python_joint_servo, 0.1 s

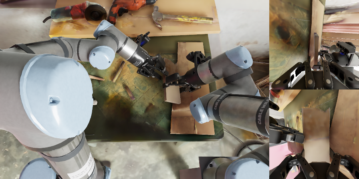R joints -65 -97 -146 -9 124 31, 351 -123 65, 0 61 -79, -2 -79 -61, 85. L joints -97 -109 -117 -64 39 12, 400 -89 99, -31 -75 -58, 0 -61 79, 40. Camera 12 -6 839, 40 4 -92, 1 -100 -4
right.servo_j([-1.127, -1.695, -2.550, -0.152, 2.159, 0.549])
right.gripper.move(0.085)
left.servo_j([-1.691, -1.908, -2.047, -1.117, 0.675, 0.204])
left.gripper.move(0.040)

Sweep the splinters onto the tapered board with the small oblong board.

right.servo_j([-1.131, -1.699, -2.548, -0.148, 2.167, 0.544])
right.gripper.move(0.045)
left.servo_j([-1.700, -1.916, -2.050, -1.095, 0.672, 0.191])
